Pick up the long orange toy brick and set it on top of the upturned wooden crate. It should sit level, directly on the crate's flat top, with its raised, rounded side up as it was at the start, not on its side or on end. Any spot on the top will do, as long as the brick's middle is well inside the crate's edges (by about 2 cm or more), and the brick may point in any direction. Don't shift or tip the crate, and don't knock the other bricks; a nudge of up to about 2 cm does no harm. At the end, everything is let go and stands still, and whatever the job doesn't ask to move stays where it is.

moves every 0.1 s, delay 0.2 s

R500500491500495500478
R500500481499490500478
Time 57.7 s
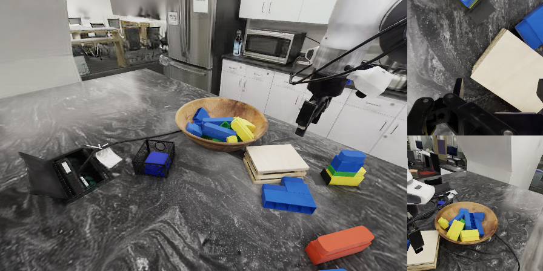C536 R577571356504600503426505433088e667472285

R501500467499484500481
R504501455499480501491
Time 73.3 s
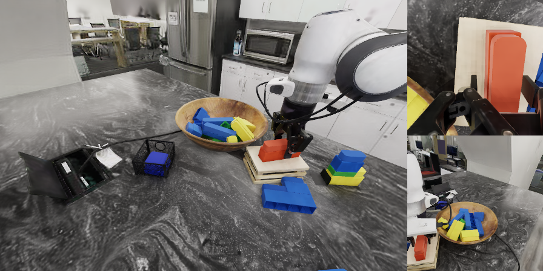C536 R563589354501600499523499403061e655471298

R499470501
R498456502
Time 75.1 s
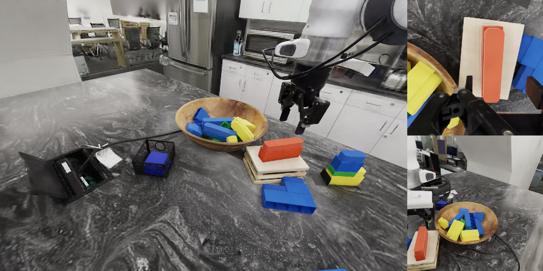C536 R563567354501600499523499403066e663471295

hold
hold
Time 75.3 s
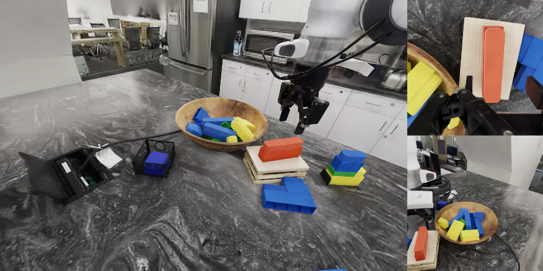C536 R563567354501600499523499403066e662471295

hold
hold
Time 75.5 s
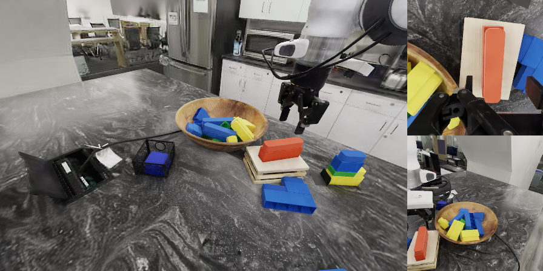C536 R563567354501600499523499403066e662471295

hold
hold
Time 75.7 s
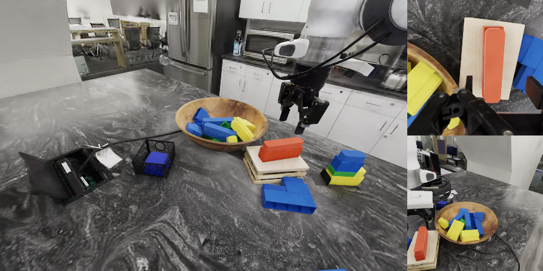C536 R563567354501600499523499403066e662471295

hold
hold
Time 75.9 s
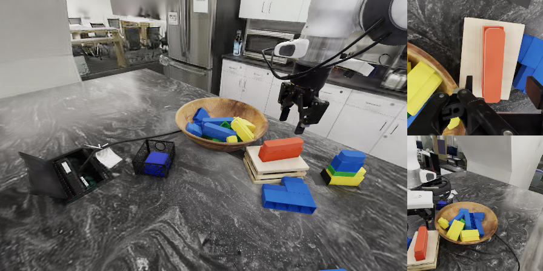C536 R563567354501600499523499403066e662471295

hold
hold
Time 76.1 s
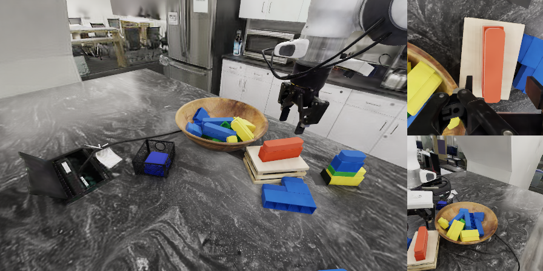C536 R563567354501600499523499403066e662471295

hold
hold
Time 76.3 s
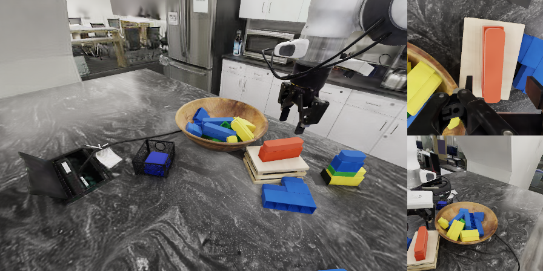C536 R563567354501600499523499403066e662471295

done
